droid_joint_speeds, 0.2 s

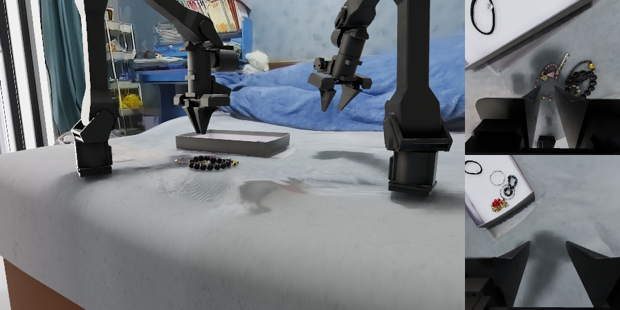R joints -51 98 79 -54 -10 -28, 362 -199 127, 25 23 -94, 67 -74 0, 59. L joints 8 91 62 -62 0 1, 202 136 78, 0 1 -100, -67 -74 0, 20. Camera -605 -127 172, 96 21 -19, 22 -98 -1

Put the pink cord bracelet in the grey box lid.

[0.00, 0.00, 0.00, 0.00, 0.00, 0.00, 0.31, -0.37, -0.32, -0.29, -0.04, 0.00, -0.61, 0.75]
